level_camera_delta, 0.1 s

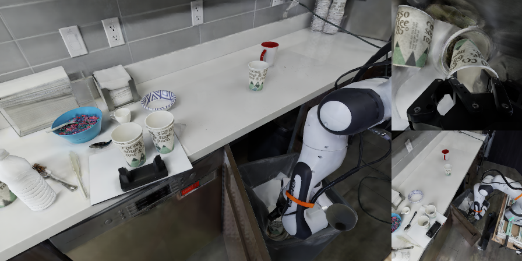R 299 942 484, -11 98 14, -84 -1 -54, 52. Camera 517, -4 65 76, 100 7 0

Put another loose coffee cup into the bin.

R501517510503500501499
